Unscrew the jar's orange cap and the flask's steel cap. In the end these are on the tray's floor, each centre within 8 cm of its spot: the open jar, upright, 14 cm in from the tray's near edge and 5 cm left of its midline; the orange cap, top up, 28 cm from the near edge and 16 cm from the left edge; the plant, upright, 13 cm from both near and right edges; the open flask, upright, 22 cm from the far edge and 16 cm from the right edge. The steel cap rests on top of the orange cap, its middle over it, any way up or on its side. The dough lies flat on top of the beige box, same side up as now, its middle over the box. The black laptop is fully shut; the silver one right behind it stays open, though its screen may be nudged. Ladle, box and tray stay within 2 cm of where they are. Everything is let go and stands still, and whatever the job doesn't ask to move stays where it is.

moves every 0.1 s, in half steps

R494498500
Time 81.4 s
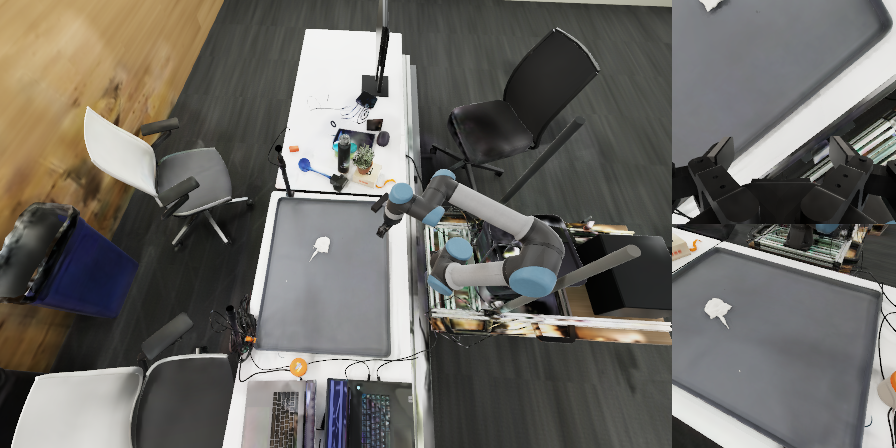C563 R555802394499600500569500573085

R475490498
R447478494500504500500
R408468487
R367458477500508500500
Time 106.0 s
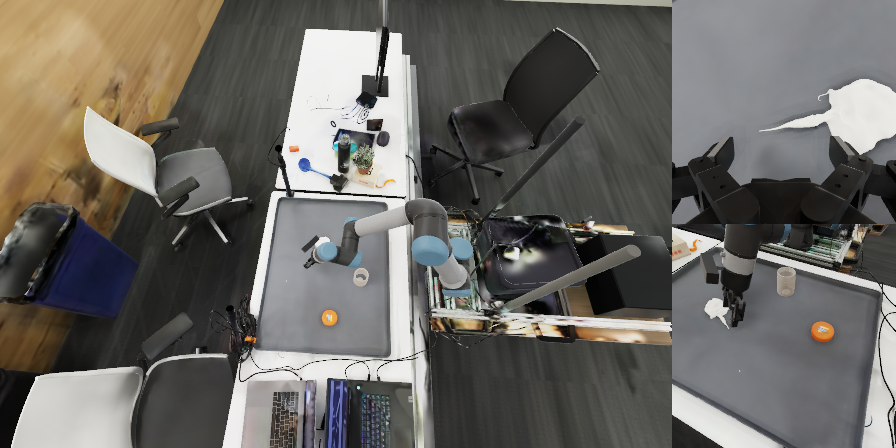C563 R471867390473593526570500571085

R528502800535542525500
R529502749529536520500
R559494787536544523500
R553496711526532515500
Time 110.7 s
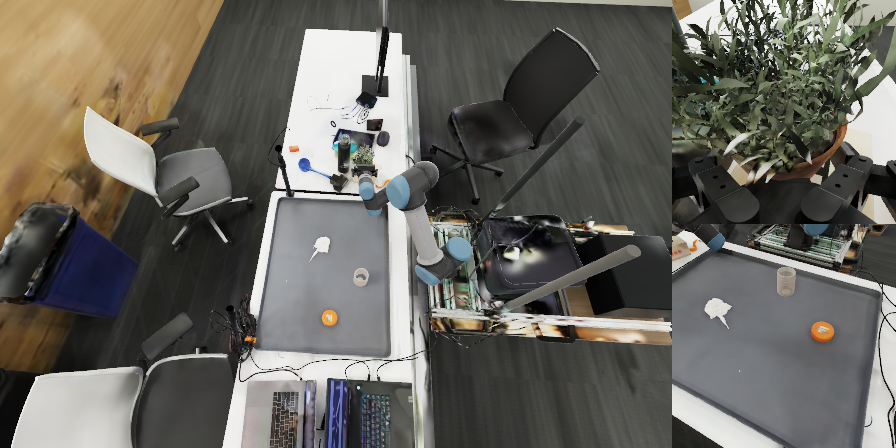C563 R538857520503548588600500497085

R500502506500500500460
R499502502500500500460
R500502500500500500460
hold
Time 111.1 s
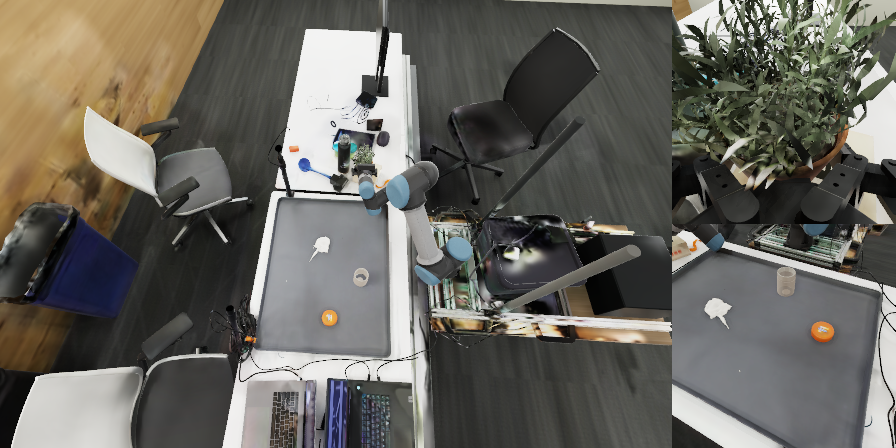C563 R538857521503548588600500497080

R501502498500500500460
R501502498500500500460
R501502498500500500460
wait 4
R501488498
R501472498
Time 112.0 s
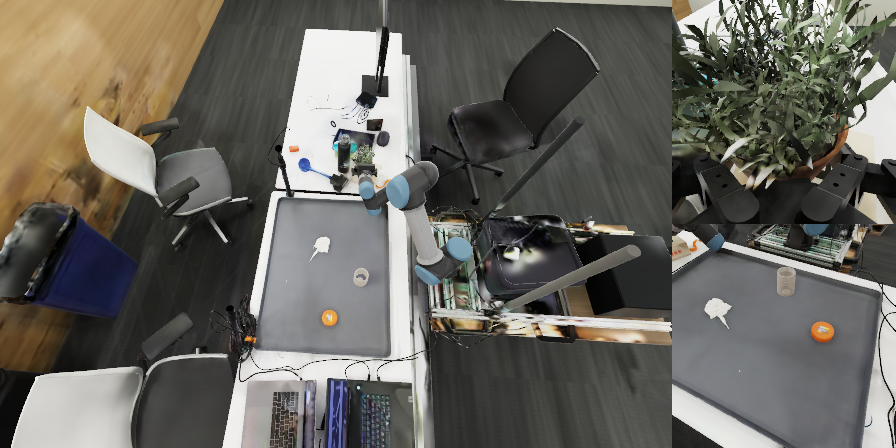C563 R538857521503548588600500497080

R500446489
R500420478
R500414468
R499416459
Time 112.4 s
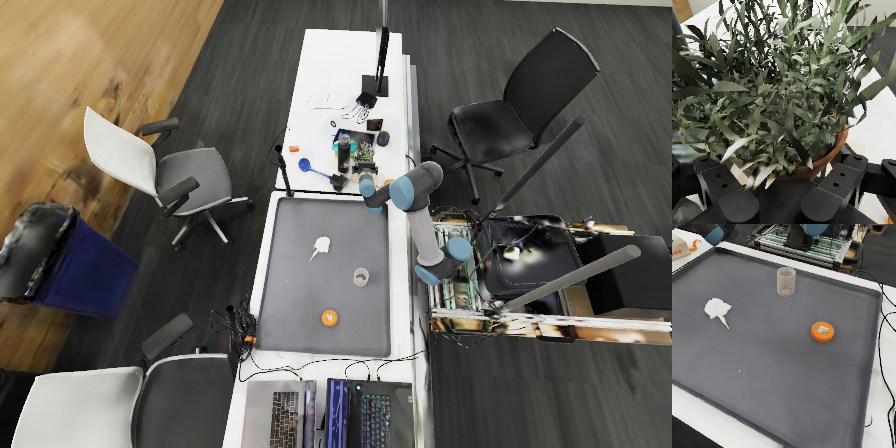C563 R538850519503549587600499497080

R499436465
R498456473
R499470482
R498480488
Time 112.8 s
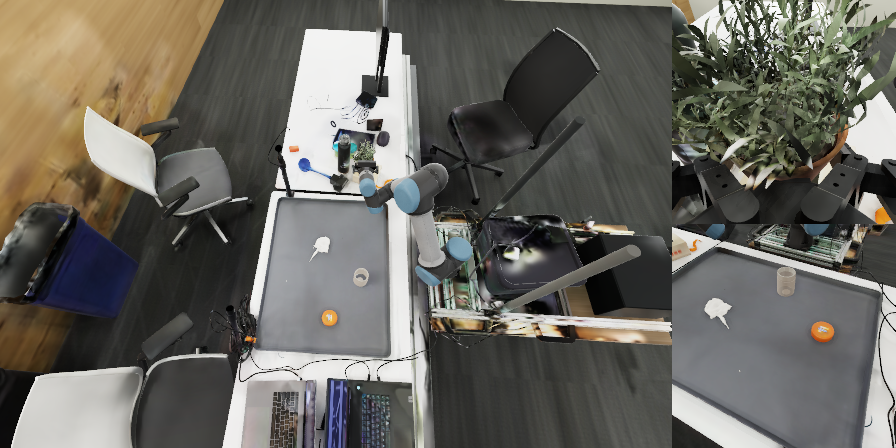C563 R538845516503549587600499497080

R499486491
R499488493
R498490495
R499492497
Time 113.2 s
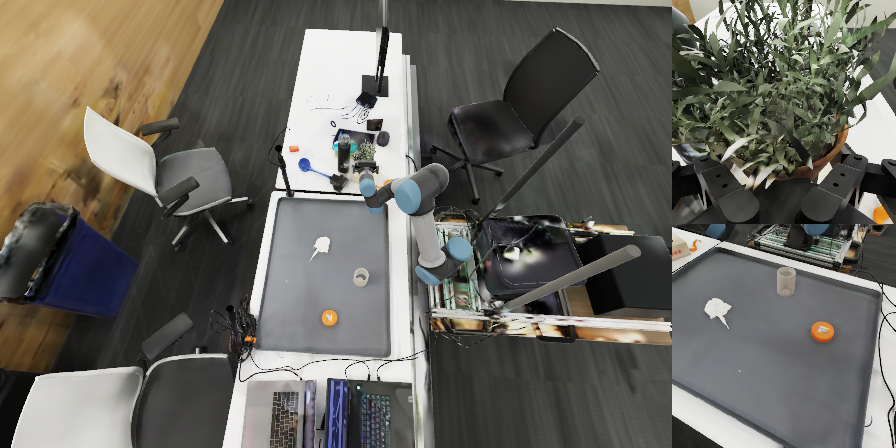C563 R538844516503548587600500497080

R499496497
hold
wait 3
R493512480497500501490
R475538423495500502490
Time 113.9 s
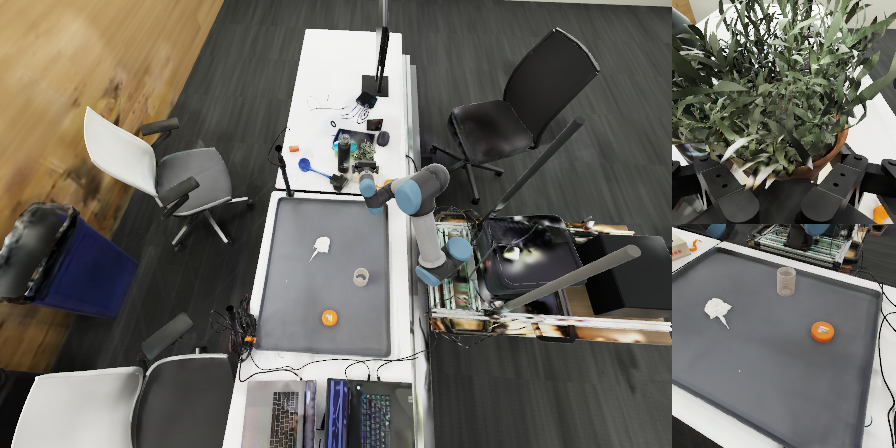C563 R538844514503548587600500497080

R457572343490502503490
R449602256490502503490
R459590285491502501490
R474600237
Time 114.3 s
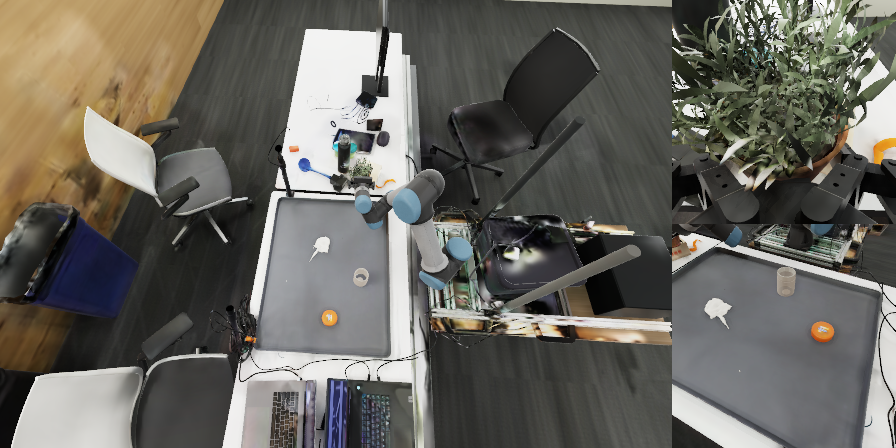C563 R532852492502551586600502496080

R488574304
R506576270501500496490
R527570256506498496490
R527554304506498496490
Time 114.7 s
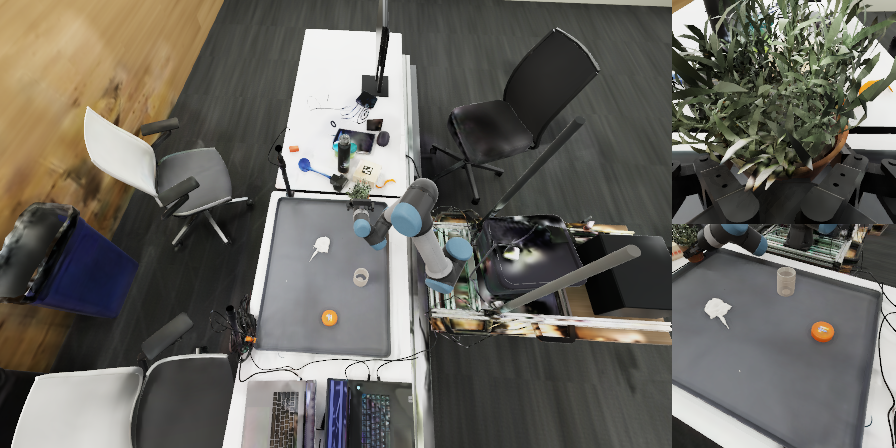C563 R531861464503552586600501496080

R538544313508498497490
R536532357507498499490
R529522400
R520516439
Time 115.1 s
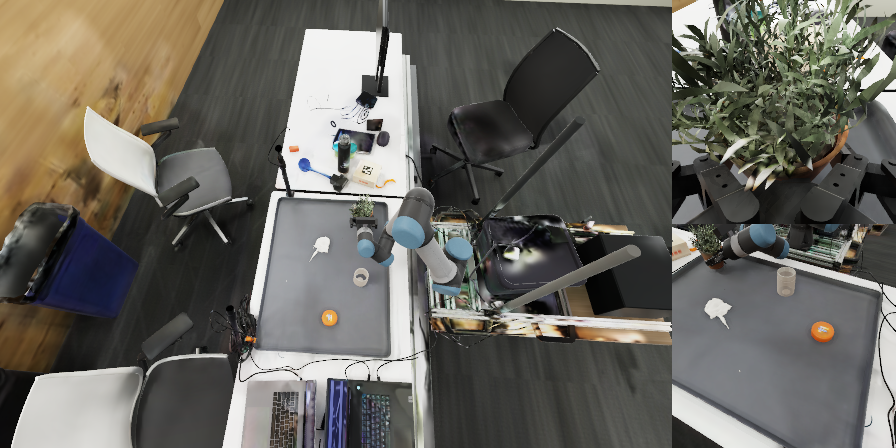C563 R535865446502549587600501497080

R513512468
R507510483
R505508493
R503506497
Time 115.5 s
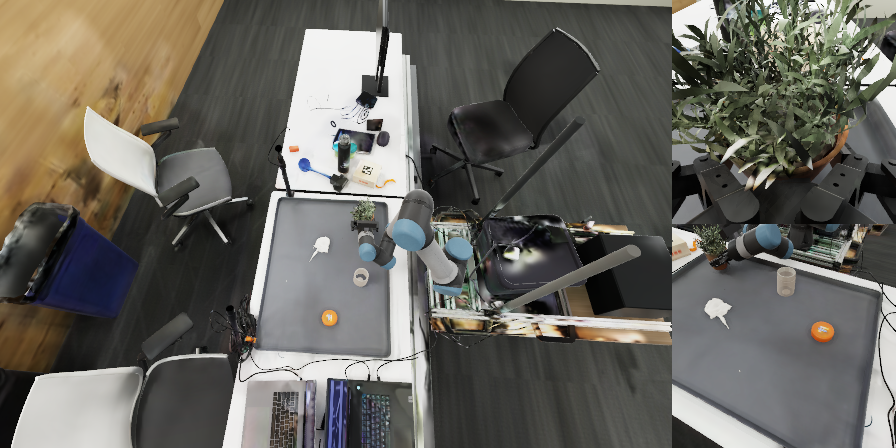C563 R536865443502548588600501497080

R503506499
R502504501
hold
hold
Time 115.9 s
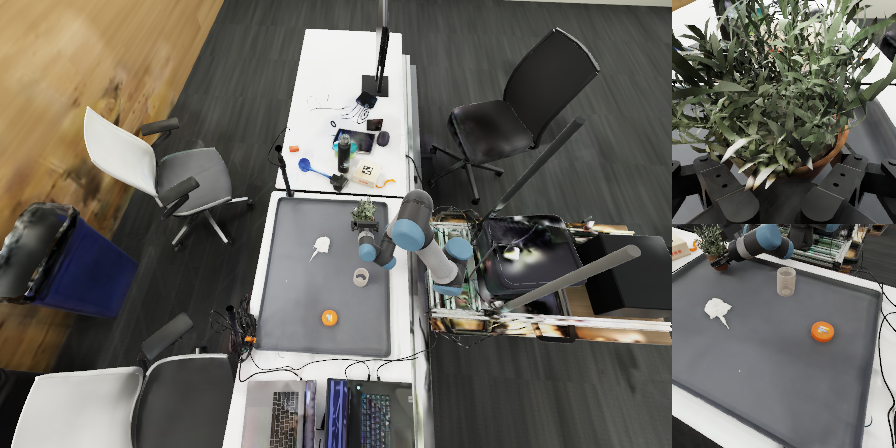C563 R537866443502548587600500497080

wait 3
R500508500
R500516500
R500520500
R497522501
R497516501500500500514
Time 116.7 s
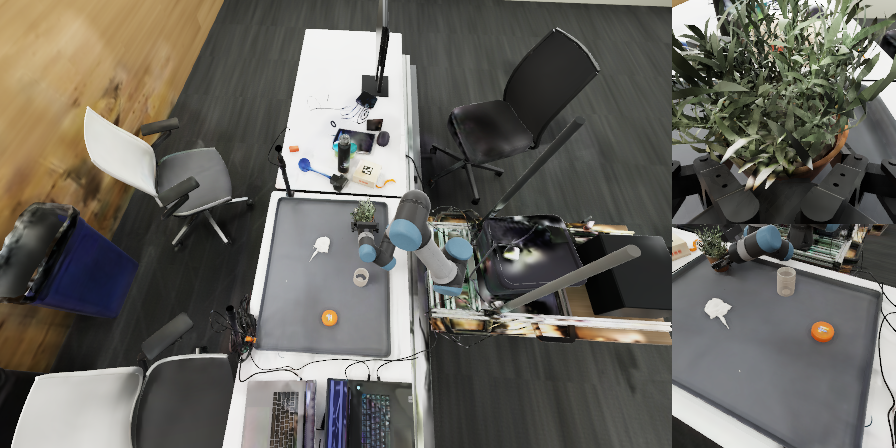C563 R537868443503549587600500497080

R497510501500500500505
R497506501500500500505
R497504501500500500505
R498504499500500500505
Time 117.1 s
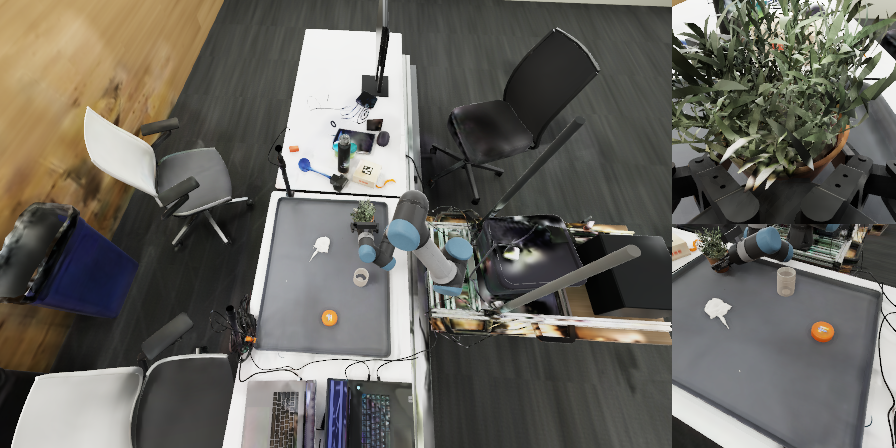C563 R537869443503548587600500497085

hold
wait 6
R499496491
R499496480
R499494471
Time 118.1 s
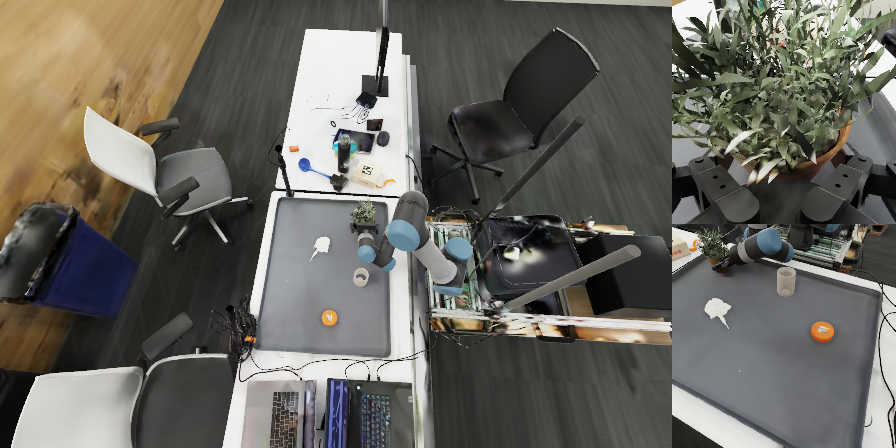C563 R536870442503548587600500497085

R499492465
R500490461
R500488457
R498486456
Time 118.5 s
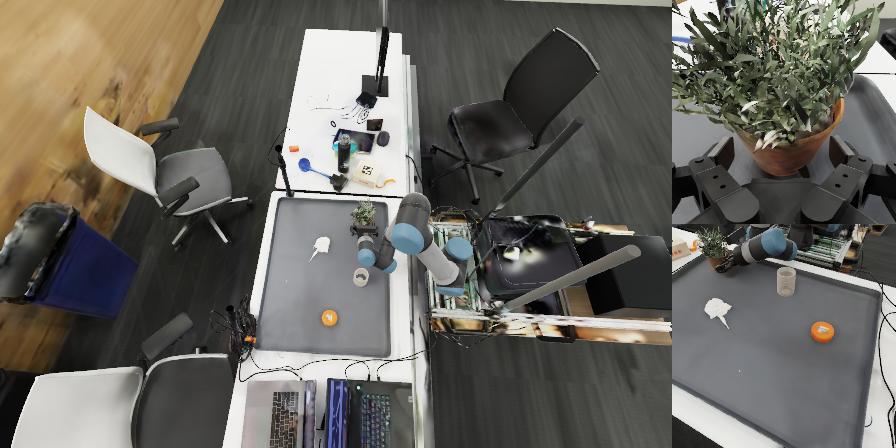C563 R536869437503548587600500497085

R496482455499500502500
R496480455500502504500
R496480462
R483456450500506511500
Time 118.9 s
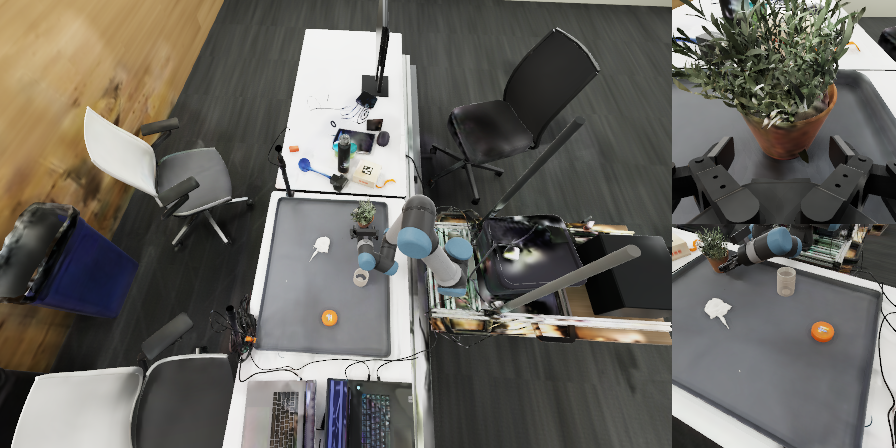C563 R535867432503549587600501497085

R471434439500508515500
R460414432500512522500
R454400428501514524500
R459408436501512524500
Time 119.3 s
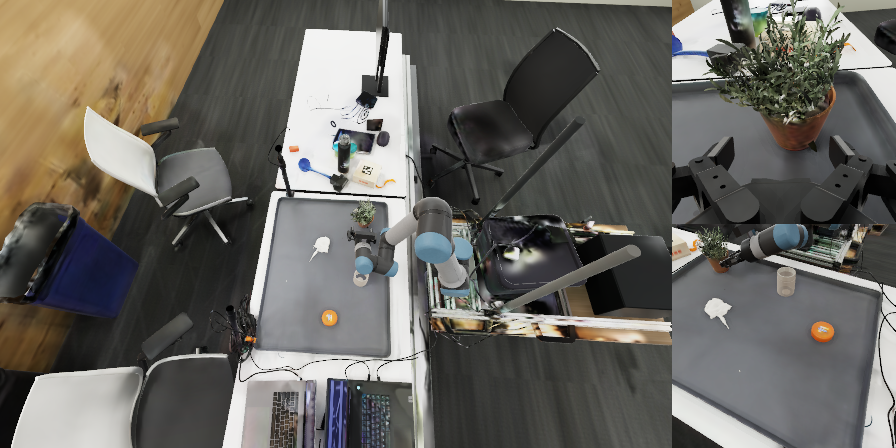C563 R531859425503549587599508492085

R464418445501510520500
R476440462500508515500
R486460477501504509500
R492476488500502506500
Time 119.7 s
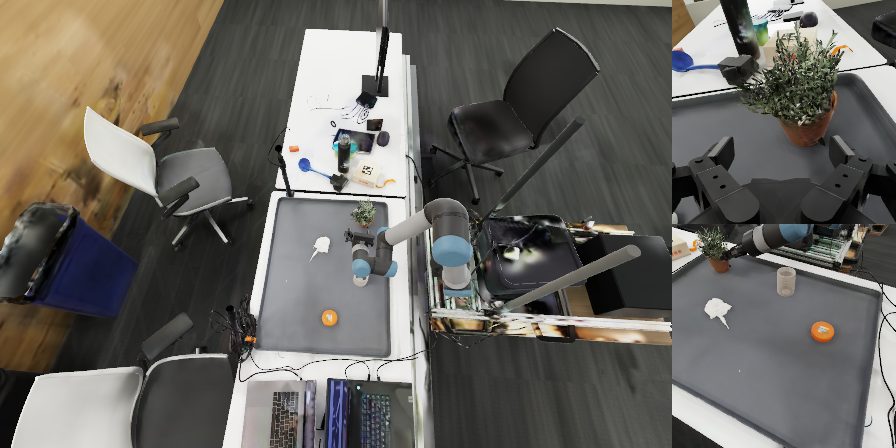C563 R528851419502549587598515489085

R496486494
R499490497
R500494500
R500496500
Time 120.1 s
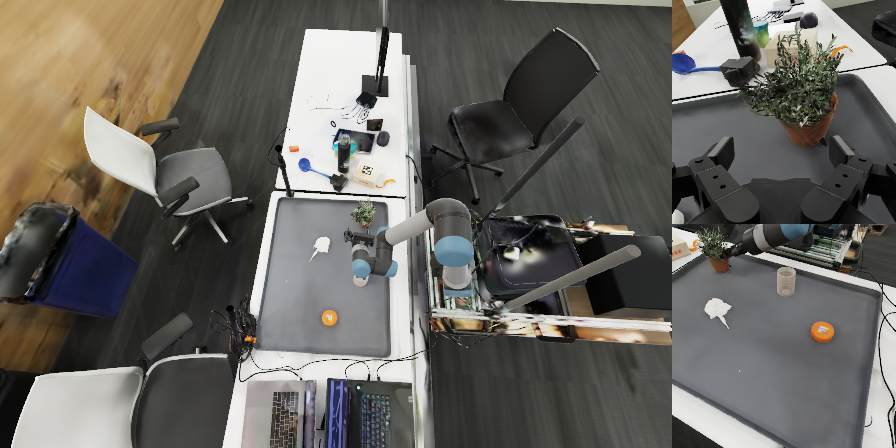C563 R527850419502549587598516489085

hold
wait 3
R496506500498500499500
R482518501490502498500
R462536502479502498500
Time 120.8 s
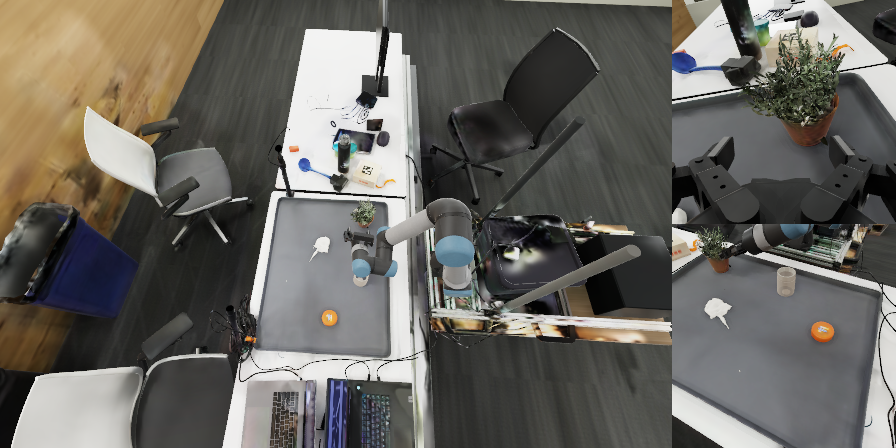C563 R526850419502550587598516488085

R439556501465502497500
R416576499450504495500
R396588495435504495500
R380592488424506495500
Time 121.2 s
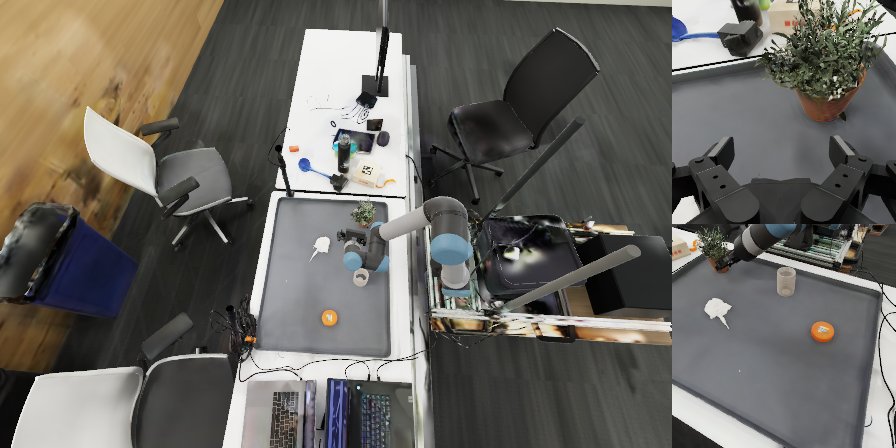C563 R517858418503565576598513485085

R370588480417506497500
R364578473411508501500
R364562469410508503500
R367544466410510505500
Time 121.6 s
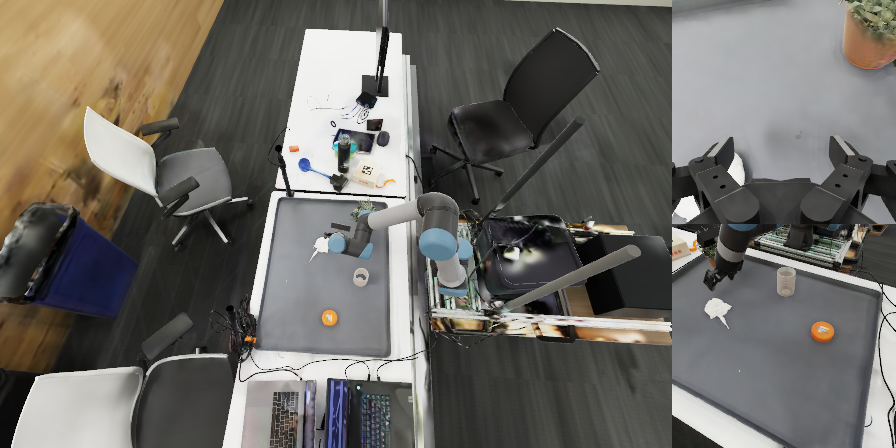C563 R501867415505588548598506479085

R372524466413510508500
R382506468419510508500
R396494474429510510500
R414488478442508509500
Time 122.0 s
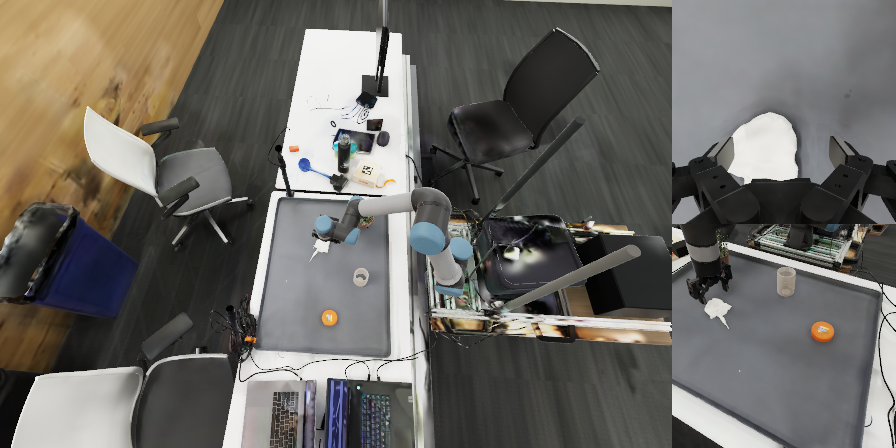C563 R486868411502599515596502474085

R437488485458508507500
R460494493473506504500
R478498496484504502500
R489504500492502499500
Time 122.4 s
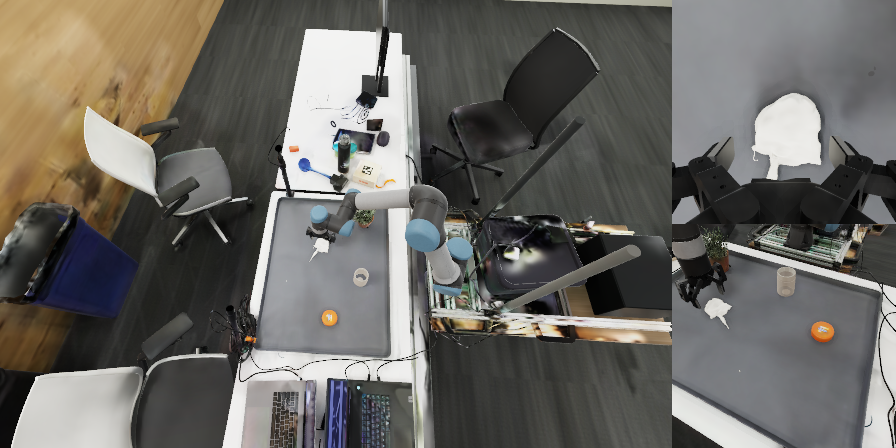C563 R480866410499600501596501471085

R497506501
R499508502
R501508503
R501508503
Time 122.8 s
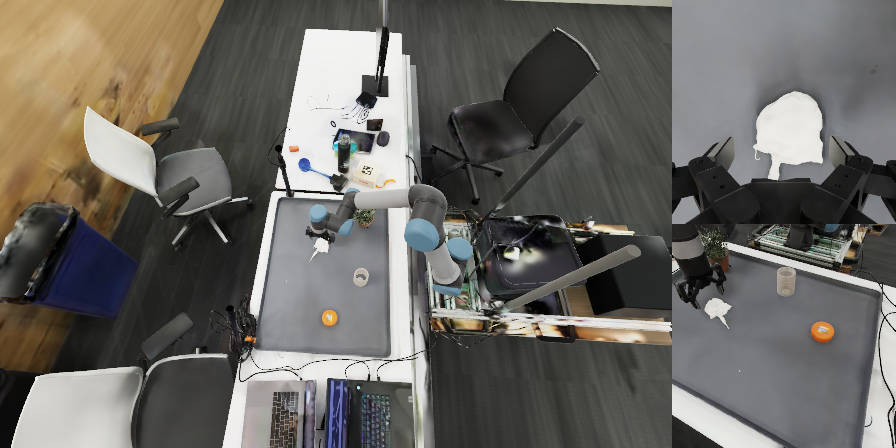C563 R480867410500600500596500471085

R501506503
hold
hold
hold
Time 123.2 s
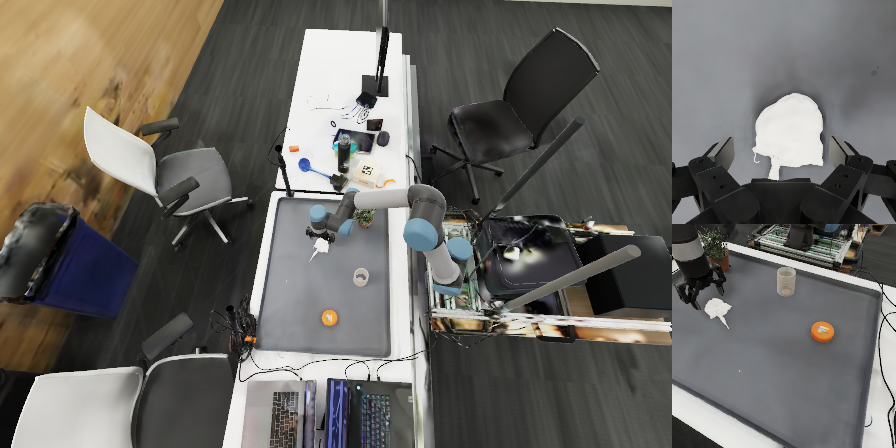C563 R480867410501600500596499471085

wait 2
R504506500
R507516499499496502500
R510526497
R512532498
R510536497500496500500
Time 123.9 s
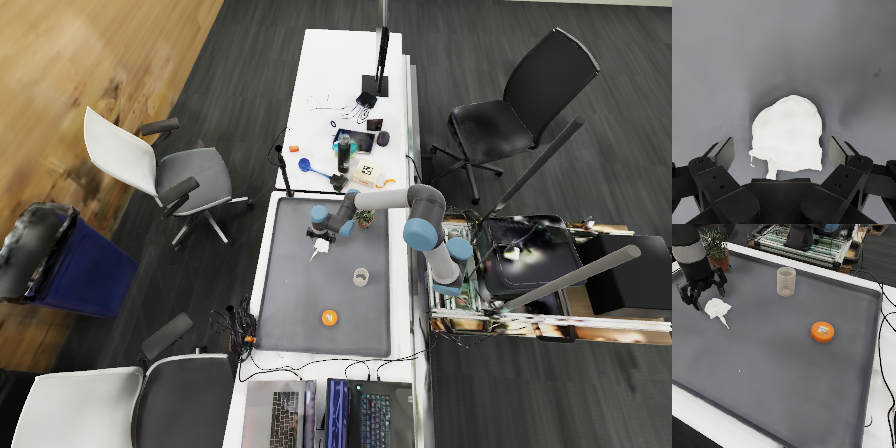C563 R481870410500600500596500472085

R507536499
R505532498
R504526500
R503518499
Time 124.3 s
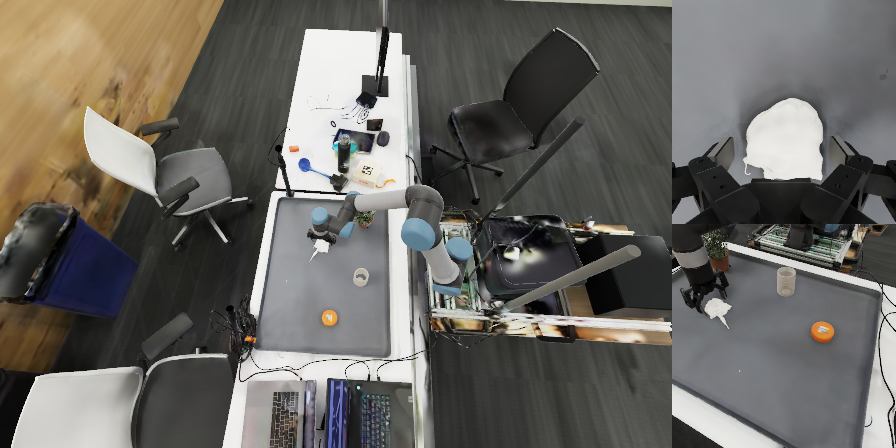C563 R481873410500600500596500473085

R503512499
R503508499
R503506499
R503504499500500500460
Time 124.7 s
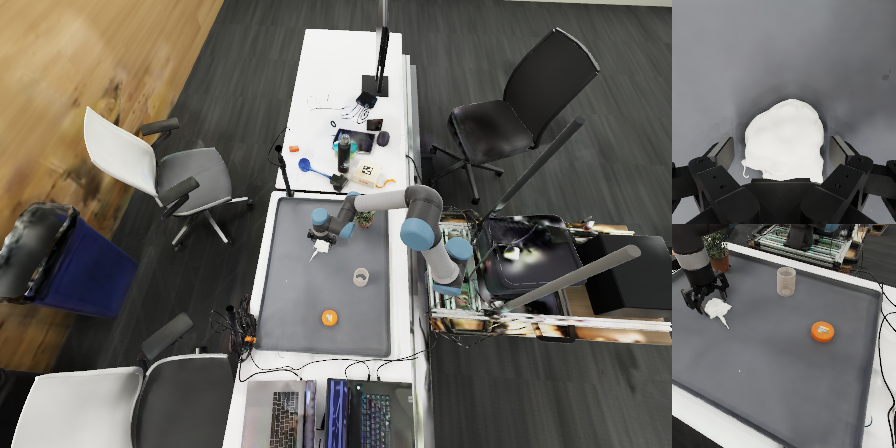C563 R481874410500600500596500473085

R503504499500500500460
R501502498500500500460
hold
R500500500500500500460
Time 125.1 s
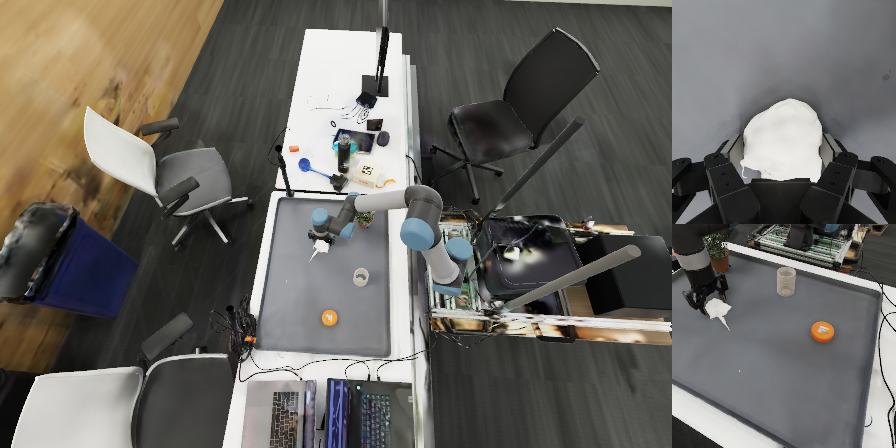C563 R482875410500600500596500473068

R500500500500500500460
R500500500500500500460
R500500500500500500460
hold
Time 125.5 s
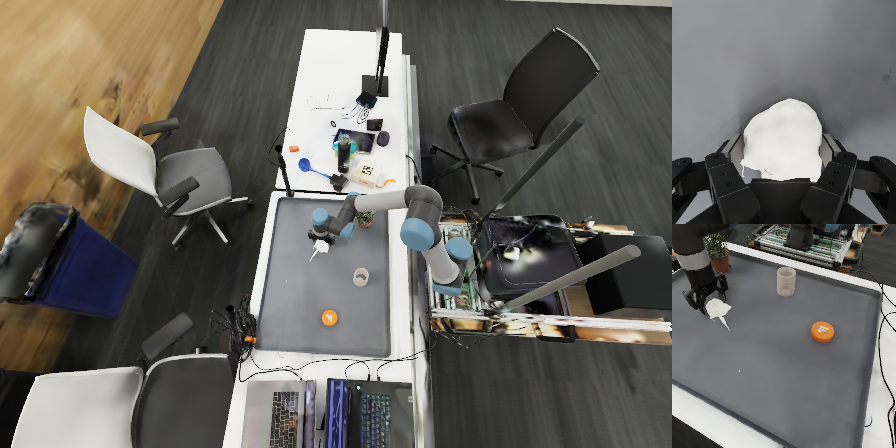C563 R482875410500600500596500473068

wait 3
R500486500
R500472500
R508444512500504500490
R514418525500510500490
R523398544500518500490
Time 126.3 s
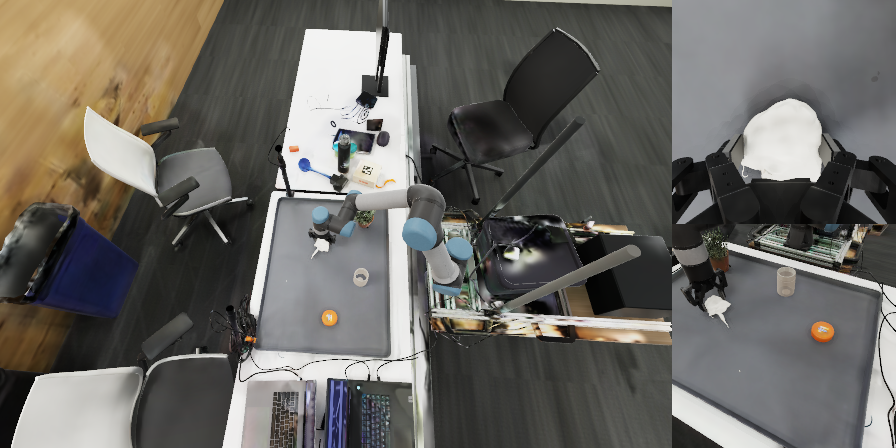C563 R483871411501600500596499472067

R530388559499524502490
R530396559501524503490
R528408554501522503490
R519432540501516503490
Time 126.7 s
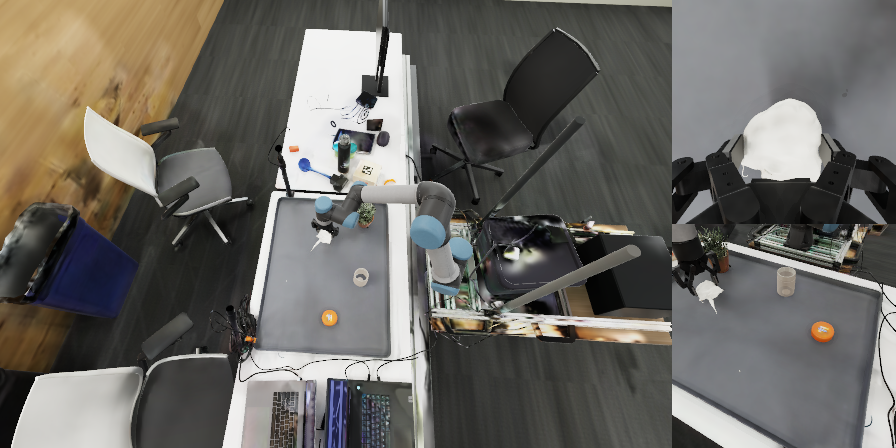C563 R486860417501600500593499463067

R511452526501510503490
R505468515502506501490
R501478509
R499482504
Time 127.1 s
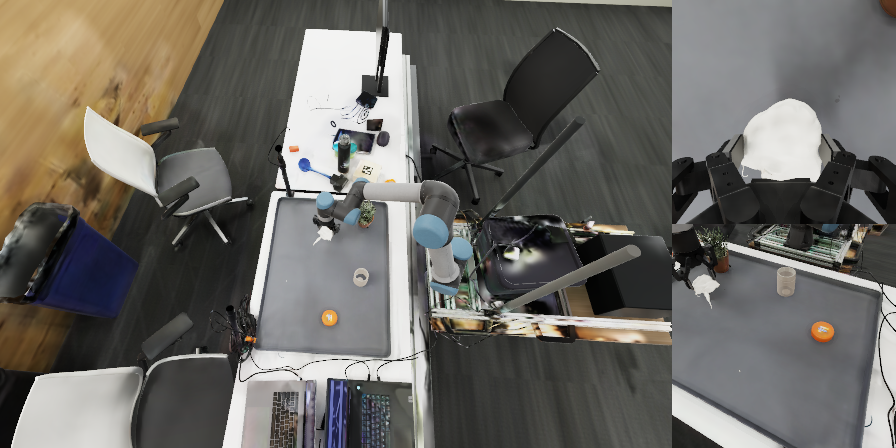C563 R488857419501600500592499460067

R497484503
R497486501
R497490501
R498494499
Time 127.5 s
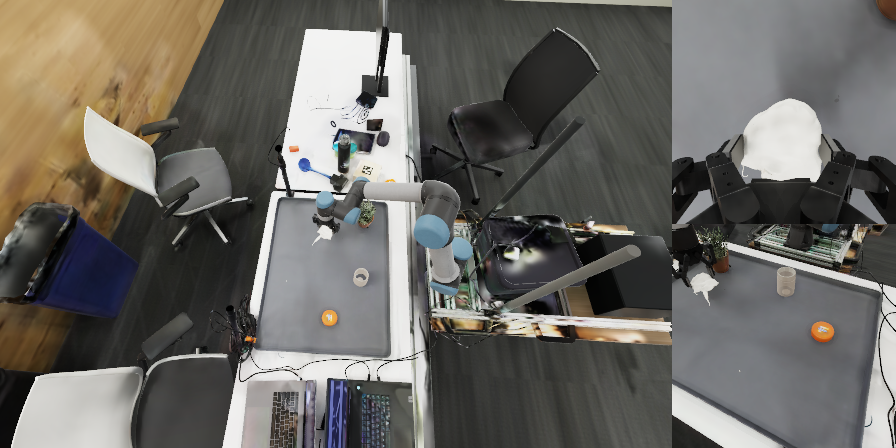C563 R487855420500600500591500460067

R500498500
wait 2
R500504500
R500504500
R500504500
R500504500
R500504500
R500504500
R501504498
R501504498
R501504498
hold
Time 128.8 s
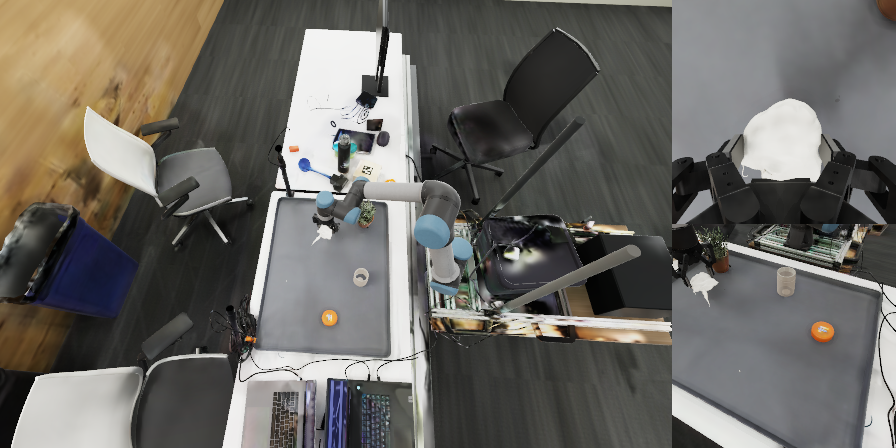C563 R487854420500600501592500460067

hold
hold
R503500519498504499490
R511502569499512502490
R531504644499524502490
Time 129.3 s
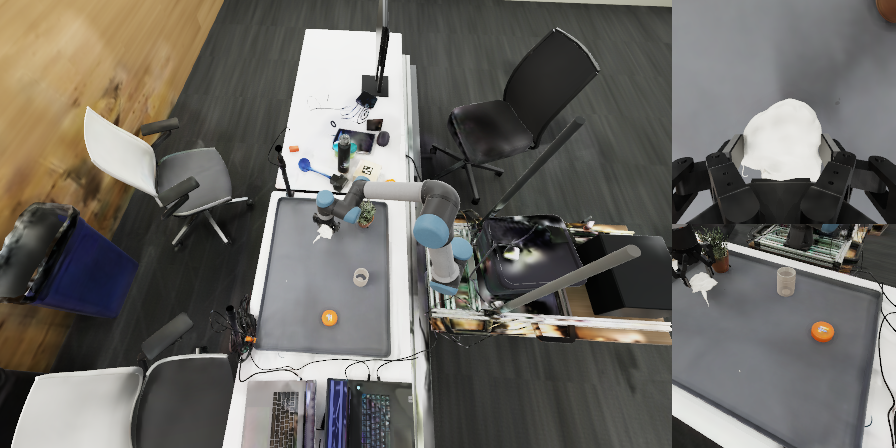C563 R488855423500600500591500458067

R557506730499536502490
R552504704500532500490
R584504762500542500490
R568502700500532500490
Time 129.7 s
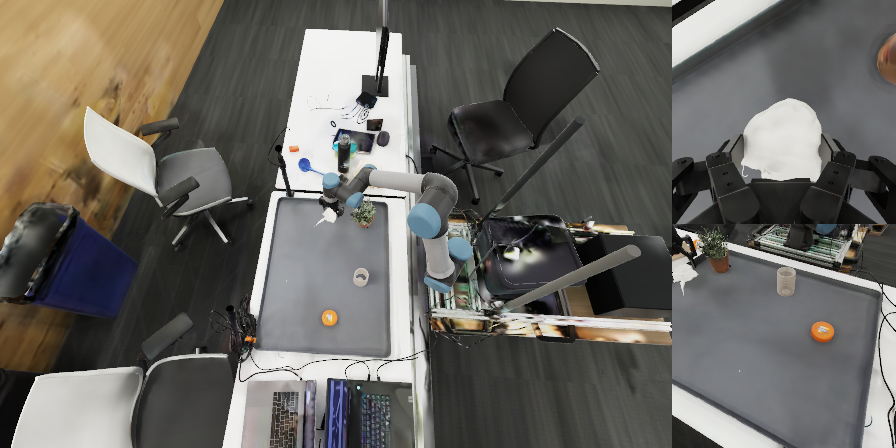C563 R495856448500600500584500446067

R609504755500542500490
R590502695500532500490
R637506749500542500490
R611504691500532500490
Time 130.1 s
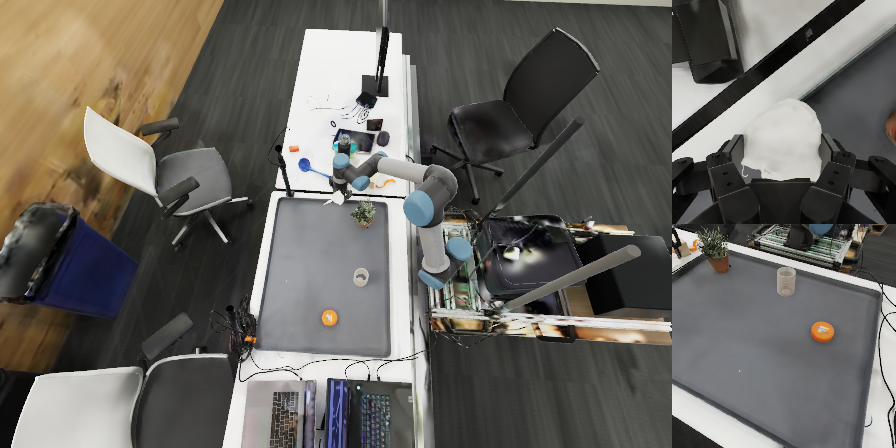C563 R507857475500600500574500433067

R657506731500540500490
R626504675500532500490
R666504704500538500490
R631502652500530500490
